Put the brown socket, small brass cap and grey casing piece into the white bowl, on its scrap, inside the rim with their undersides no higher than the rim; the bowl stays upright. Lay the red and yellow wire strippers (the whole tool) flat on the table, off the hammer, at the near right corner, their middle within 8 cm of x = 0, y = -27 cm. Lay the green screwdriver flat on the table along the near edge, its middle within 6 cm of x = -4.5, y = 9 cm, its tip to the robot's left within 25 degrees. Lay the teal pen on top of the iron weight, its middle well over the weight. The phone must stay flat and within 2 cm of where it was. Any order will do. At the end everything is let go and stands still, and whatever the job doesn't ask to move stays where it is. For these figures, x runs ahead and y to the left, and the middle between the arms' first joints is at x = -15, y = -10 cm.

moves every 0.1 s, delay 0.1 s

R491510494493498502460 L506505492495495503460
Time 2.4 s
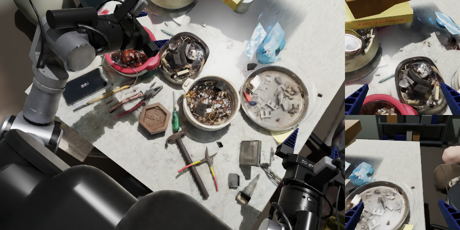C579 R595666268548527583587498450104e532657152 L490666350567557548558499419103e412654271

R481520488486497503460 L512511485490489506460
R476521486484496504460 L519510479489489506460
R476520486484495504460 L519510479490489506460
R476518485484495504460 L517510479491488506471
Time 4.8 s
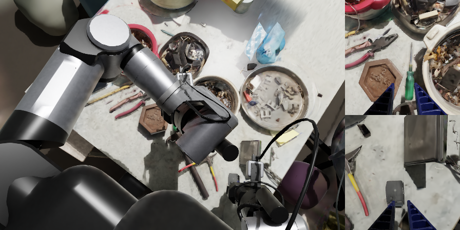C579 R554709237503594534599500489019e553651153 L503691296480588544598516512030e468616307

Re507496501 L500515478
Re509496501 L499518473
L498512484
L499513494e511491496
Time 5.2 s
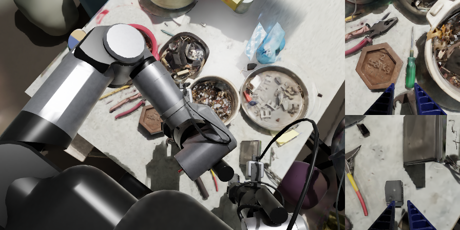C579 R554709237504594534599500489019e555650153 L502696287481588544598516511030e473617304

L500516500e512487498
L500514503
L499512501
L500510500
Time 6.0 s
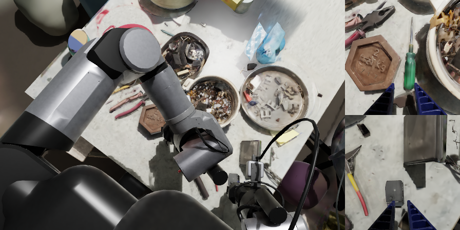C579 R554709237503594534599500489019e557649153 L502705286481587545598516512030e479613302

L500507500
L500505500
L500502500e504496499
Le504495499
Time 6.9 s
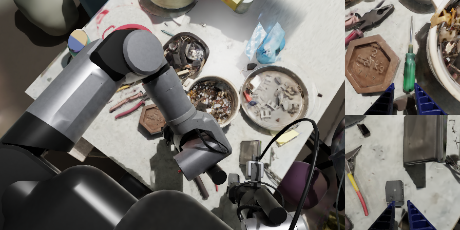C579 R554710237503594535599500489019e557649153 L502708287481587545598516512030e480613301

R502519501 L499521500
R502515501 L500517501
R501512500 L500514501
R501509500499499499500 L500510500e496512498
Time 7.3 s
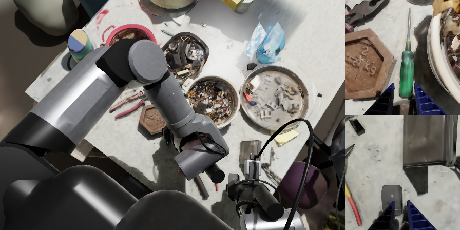C579 R555716238503594535600500490019e556650153 L502715287480587545598516512030e480617299

R500507500 L500508500e495512498
R501506501 L500507499
R501506500 L500506500
R500506500 L501506500
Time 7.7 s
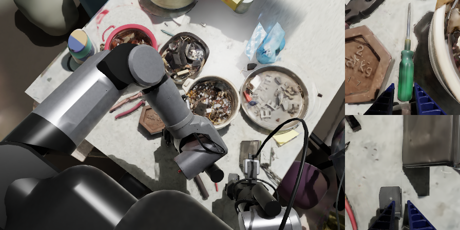C579 R555719238503594534600500491019e555650154 L502719287480587545598516512030e479621298

R499506499 L500507500
R500506499 L500507500
R500504499 L500504501e496508499
Le496506500
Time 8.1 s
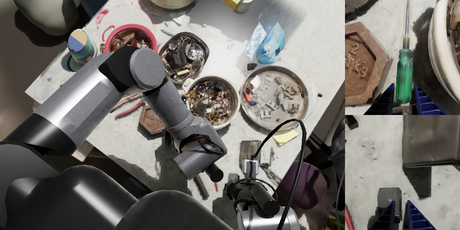C579 R555721238503594534600500491019e555650154 L502721287480587545598516511030e479622297

hold
hold
hold
R500500500500500500481 L500500501501499500470
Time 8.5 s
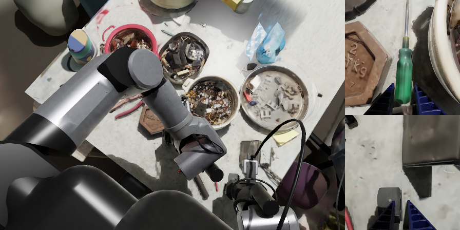C579 R555721238504594534600500491019e555650154 L502721286480587544598516511030e478623297

R500500500500500500481 L500500500501500500470
R500500500500500500493 L500500499500500500479
L499500499500500500479
L499500500500500500479
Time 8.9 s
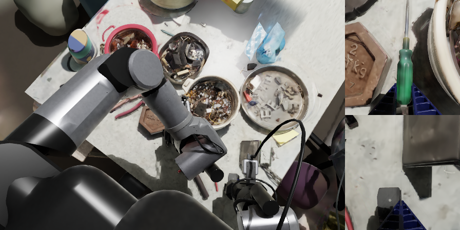C579 R555721238504594534600499491002e555650154 L503721287480587545598516512021e478623297

hold
R500491500 L500490500
R500482501 L500479500
R498465510500501501499 L496464494499492498490
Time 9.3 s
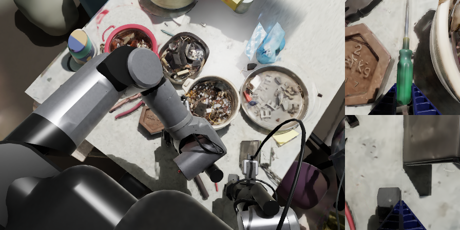C579 R555719238503594533600500491002e555650155 L502719287480587545598516512021e478622298

R495454517499501502499 L490454487498485497490
R492460527500500502499 L486469482497485498490
R491472531500500501499 L486488480498487498490
R490478530499500501499e518496545 L481496479498487500490e504491501
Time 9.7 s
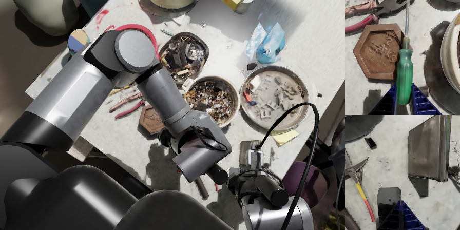C579 R553705245501595531599502490002e560651165 L497705282475589539594514530021e476616302

R494487518e521490527 L488497487499493500490e508484500
R496492520499500500499 L490498490500494499490
R490493527498501501499 L483500482499490500490
R487490535498500502499e508491545 L479500477499488501490
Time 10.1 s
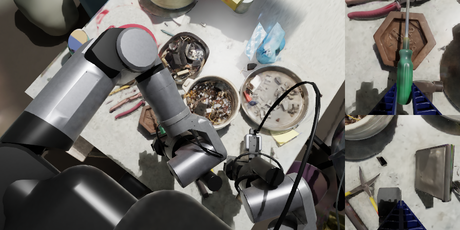C579 R550700254500595530599503489002e565650178 L491705275470589534589513543021e477614302

R492495520e515486527 L488499486499493500490e506493499
R495495521 L489502486499493500490e507492498
R491495527498500501499 L485503485501489500490
R487492534e502485541 L480505478499488501490
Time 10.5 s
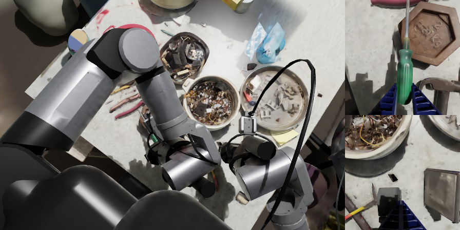C579 R546697265498596528599505489002e567646191 L485705269466589529582513556021e478614302

R493495520e509483526 L486503485499493501490
R494497521499500500499 L488507487500493501490
R491499528498501501499 L485511484500489502490e501509496
R487498535498501502499e494483537 L482514481500487502490e498512496
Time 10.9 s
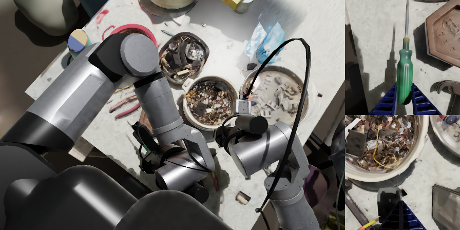C579 R542696276497596526599506488002e568642203 L479707263461589523573514567021e477617301

R493499521e502483523 L489509489500492501490
R495503521 L492514491500493501490
R491508526498500501499 L493521491501490501490
R489508530498501501499 L490524490501489502490
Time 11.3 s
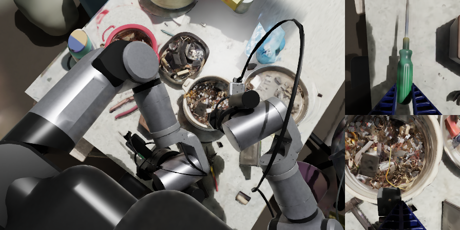C579 R538696286495597525599508487002e566637214 L475713258457588518563515576021e476622299

R495505519e494486520 L494516494500493502490
R497511511499500501499e499489512 L497510498
R500516508 L499507499e494510498
R498516506498501500499 L499507499e493511497
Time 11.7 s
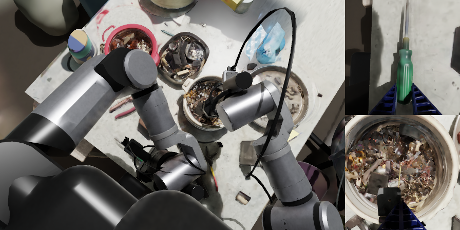C579 R535700294494597523599509487002e562633222 L473719256454587515556516581021e475626298

R498512505 L500506498
R499510505 L501505500
R500507503 L501503500
R500506502e502494503
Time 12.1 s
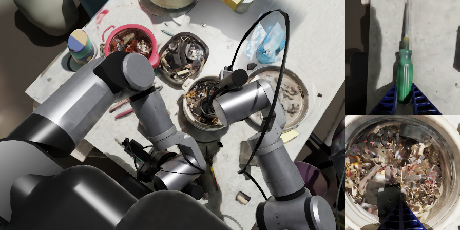C579 R535705296494597522599509486002e559634224 L473721256454587515556516581021e473629297

R501506501e504494503
R502506500
R501506500
R500506500
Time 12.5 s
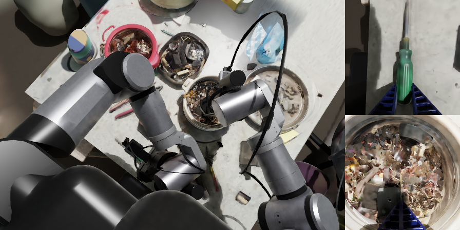C579 R535708297494597522599509486002e560632224 L473721256454587515556516581021e473629297

R500504500
R500503499 Le497504500
R500502499 Le496504500
R500502499
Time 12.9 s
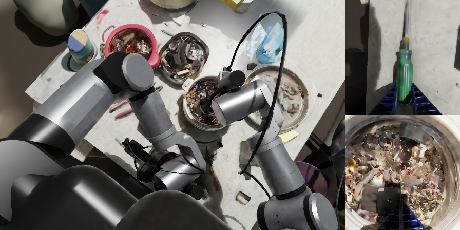C579 R535708297494597522599509486002e559633224 L473721256454587515556516581021e473630297

R500502499
R500502499
R500502499
R500502499
R500502499
R500502499
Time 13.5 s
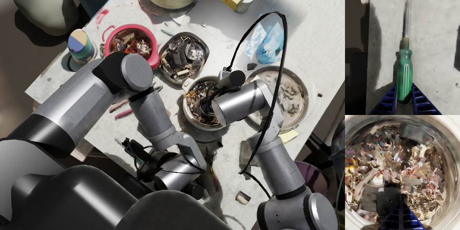C579 R535709297494597522599509486002e559633224 L473721256454587515556516581021e472630297

R500502499
R500502499
R500502499
R500502499
R500502499499500501540 L500500500500500500517
R500502499499500501540 L500500500500500500517
R500501499500500500540 L500500500500500500514
R499499500500500500524
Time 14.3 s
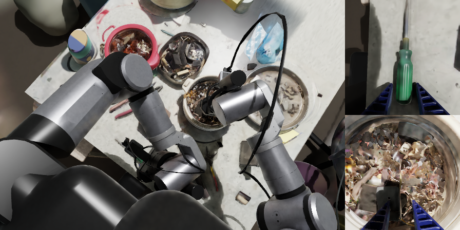C579 R535709296494597522599510486038e559633224 L473721256454587515556516581036e472630297

R500499500500500500511
hold
hold
hold
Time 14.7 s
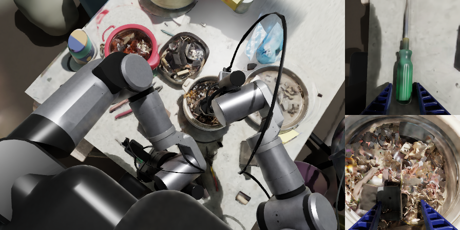C579 R535709296494597522599510486055e560633224 L473721256454587515556516581036e472630297

hold
R500491500 L500490500
R500483500 L500480501
R503472491500492499500 L502473508497508497500
R506465481500485498500 L503472515494516496500
R509476474501484498500 L504478522494516496500
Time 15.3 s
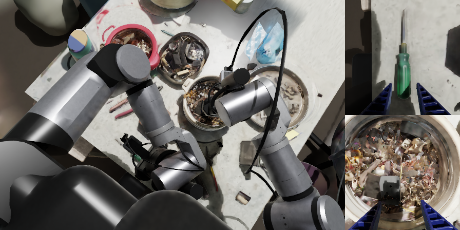C579 R536701293493598520599508492055e563631223 L473713258456589515562517576036e471625301

R508490469501485499500 L505486526494514496500
R508498467499488499500 L505491525495511497500
R507500468500488498500 L506492525496511497500
R508503467500487498500 L506492526496512497500
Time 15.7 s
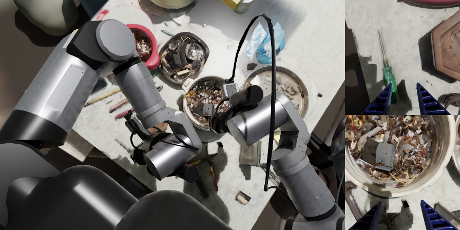C579 R540696281492598519599506512055e572629214 L475708269463592516577520561036e465616308

R509504466500488499500e520494474 L506493526497512497500
R509504467500488499500e519493474 L506494527497512497500
R509504466500487499500 L505495528497512497500
R507504466499488499500 L505496527497511497500
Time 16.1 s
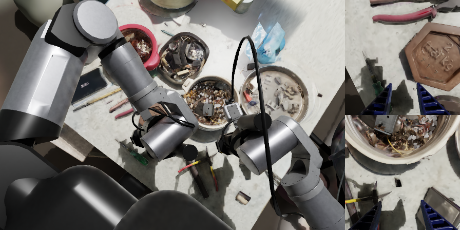C579 R544698268491598517596504529055e580627203 L478705280470594517587519545036e458609313

R508504466500488499500 L505496527497512497500
R508504466500487499500 L505496529498513497500
R508504466500488499500 L504497528498512497500
R507505467500488500500 L504497527498511497500e479493503
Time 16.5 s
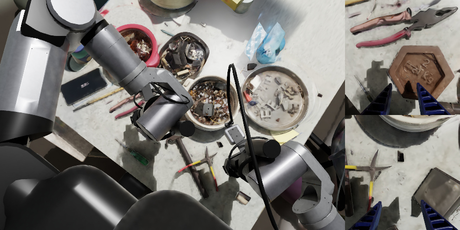C579 R548699254490598515589502546055e585625191 L480703291478596518595517526036e450603316

R508506465500488500500 L505496530498512497500e479494503
R508506467500489500500 L506497527498511498500
R508509467500488499500 L506497527499511498500
R509512467500488499500 L506496528499512497500
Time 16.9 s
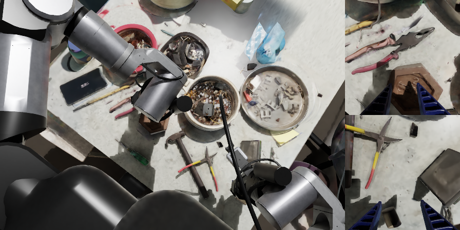C579 R552701241488598514580501560055e588621178 L482702303484597519599515508036e443599317

R507513468500489500500 L505496528499511497500
R508513469500488500500 L505496529499512497500
R508514467500487500500 L505496530499513497500
R507514470500489499500 L504496528500511498500
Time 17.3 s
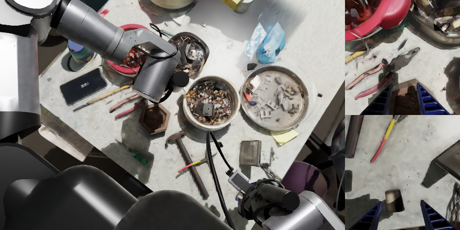C579 R555706228487598512568500573055e589616167 L485700315492598520599511488036e438596317

R503508483499495500500e498498486 L505496529500512498500
R499502494 L506496533500514497500e488500499
L504497528501510498500e490502499
L505499526501510498500
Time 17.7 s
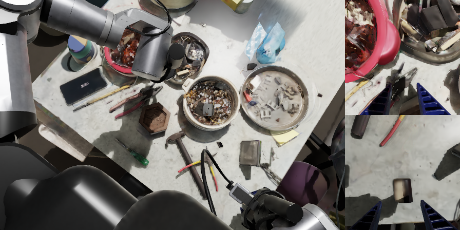C579 R557709222486598511563501578055e588615162 L487699327499598521595508470036e434594317

L507499530501515497500
L504498527501510497500
L504499527501510498500
L507500531501514498500
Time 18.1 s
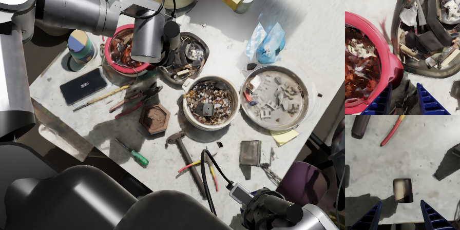C579 R557709222486598511563501578055e588615162 L489698338505597522588506453036e432594317

L505500527501510498500
L505500527502510497500
L507501531502514497500
L505501527502511498500
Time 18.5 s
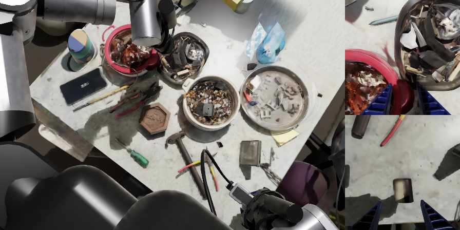C579 R557709222486598510563501578055e588615162 L491698350513597522577504436037e432595317

L506505526503510498500
L507510529503514497500
L504509524502510498500e503516499
L503511523503509498500e504519499
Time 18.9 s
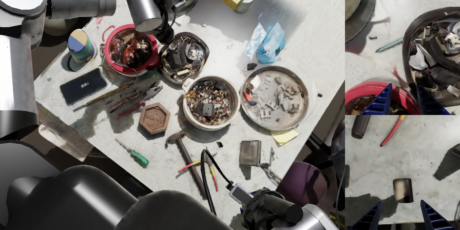C579 R557709222486598510563501578055e588615162 L493700361520595523564505423037e434599317

L506514521503511498500
L504514521503509498500
L503509513502505498500
L502507511501504498500
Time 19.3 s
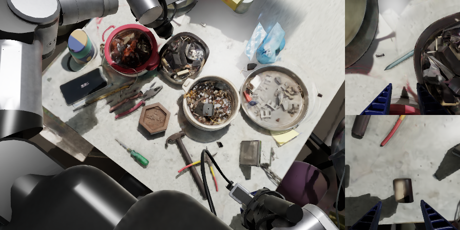C579 R557709222486598510563501578055e588615162 L495705369525594524552507415037e436606316

L503507510501505499500
L503507510502504499500
L503506508502503499500
L502505506501503499500
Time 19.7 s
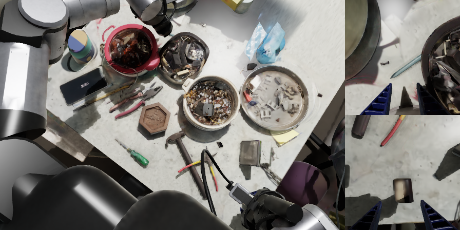C579 R557709222486598510563501578055e588615162 L496708373528593524546509412037e439610316

L503503505
L503503505501502499500
L503504505
L502504505501502499500
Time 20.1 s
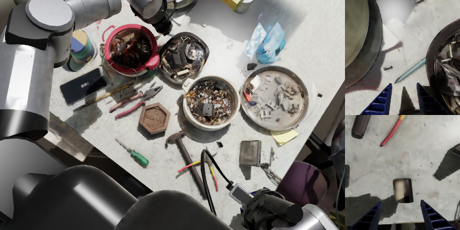C579 R557709222486598510563501578055e588615162 L496709376529593524543510410037e441612315

L502502503
hold
L502501499
L502500499
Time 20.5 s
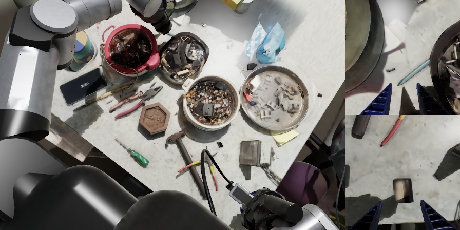C579 R557709222486598510563501578055e588615162 L496710377530592524541510410037e442614314

L502500499
L502500499
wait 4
R500510501500499500500 L500509500500501500493
R500517502 L500516500500502500493
R499519500500499500500 L497518500
R500515500 L496514502500500501500
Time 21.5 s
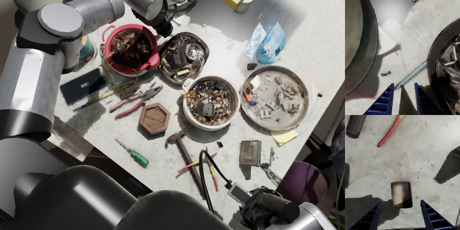C579 R557713223486598511562500579055e588617162 L497714376531592524539510409031e444617313

R499513499 L497511501
R500509499 L497507501
R499507499500499500500 L497506501
R500507500 L498506500500501500500
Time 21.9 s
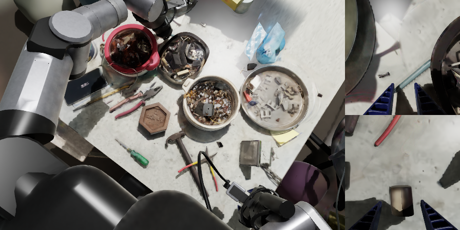C579 R557718223486598511561500579055e587620163 L497718377531592524539510409030e448620312

R499507500 L498507500
R500507500 L498507501
R499507500 L498507500
R500506499 L497505500
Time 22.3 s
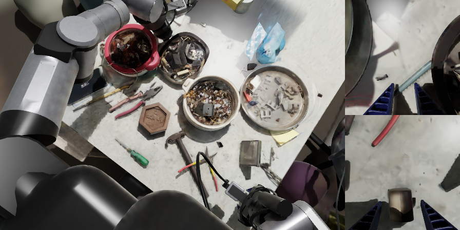C579 R557720224486598511560499580055e586621163 L497721377531592523538510408030e450622310

R500503499 L497502500
L498501500
L498500500
L498500500
L498500500
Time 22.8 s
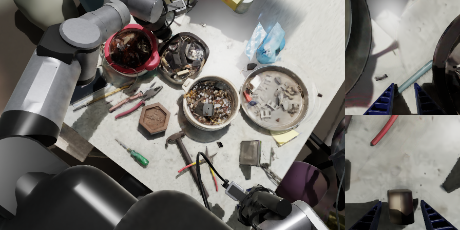C579 R557721223486598511560499580055e586622163 L497721377531592523538510408030e451623310

L498501500
hold
hold
hold
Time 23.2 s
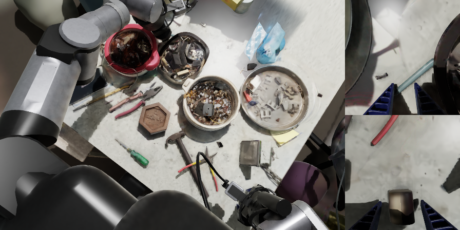C579 R557721223486598511560500580055e586622163 L496722377531592523538510408030e451623310

hold
R500500500500499500460 L500501500500501501475
R500500500500499500460 L500502500500500501475
R500500500500500500460 L500501501500500500487
R499500500500500500478
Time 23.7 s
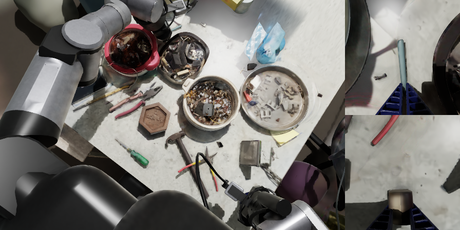C579 R557721223486598511560500580022e586622163 L496722376530592523538510408007e452624309

R499491500500500500479
R500482500500500500479
R499473510501500500479
R497469517502500499490
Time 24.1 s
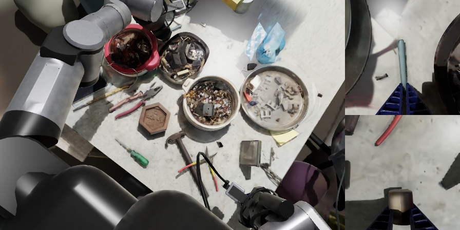C579 R556717223486598510560500580022e587620163 L496722377531592523538511408007e453624309

R497471519503500499490
R495476523503500499490
R495480529503500499490
R493480533504499500490
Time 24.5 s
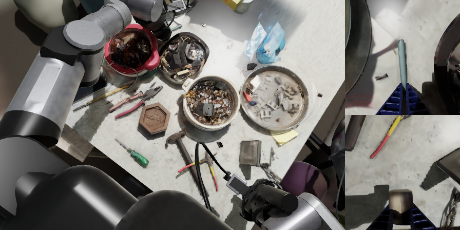C579 R555706232487598514561497579022e588618168 L496722377531592523537511408007e453624309

R494484534503500499490
R494487535503501499490
R494489535
R495492536503501499490
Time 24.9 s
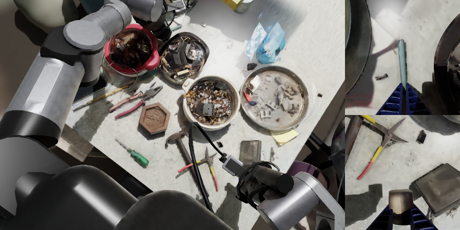C579 R552700245488598517561494579022e588621179 L496722377531592523537511408007e453624309

R494494537503501499490
R494494536503500499490
R498497521
R497497521e493508516
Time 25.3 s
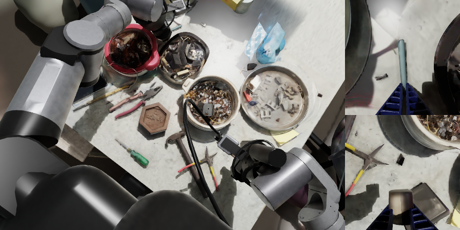C579 R550698259488597521561490578022e586624190 L496722377531592523537511408007e453624309

R496497529502501499490e489509523
R493494538504501499490
R498497522
R497497522
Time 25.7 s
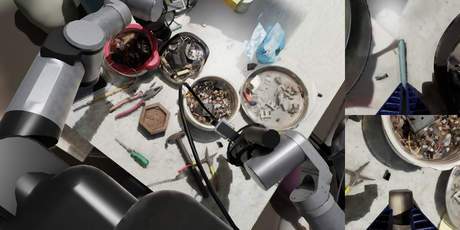C579 R547697270489596524562487578022e582626199 L496722377531592523537511408007e453624309

R496497529501501499490
R493495536503501499490
R498498521
R497499522
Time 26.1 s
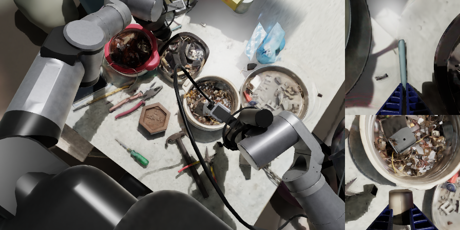C579 R546695281490596526563485577022e579626208 L496722377531592523537511408007e453624309

R496500530502500499490
R493498536503500499490
R495505534503501499490
R494509535503501499490
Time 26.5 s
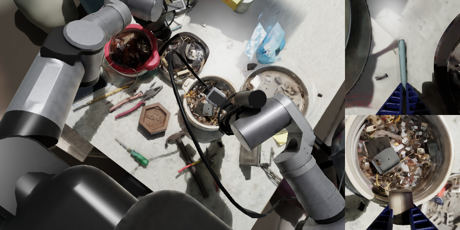C579 R543695293491595529562482576022e574626216 L496722377531592523537511408007e453624309

R496512531
R498507519
R501511509501501499490
R501516507
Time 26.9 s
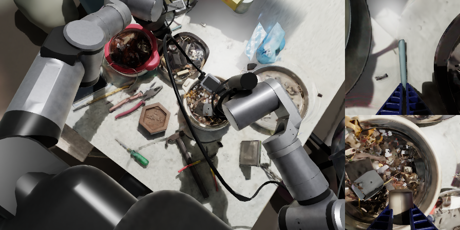C579 R542699304492595532563480575022e567626223 L496722377531592523537511408007e453624309

R499518505501500500490
R501514504
R500512502
R500508502
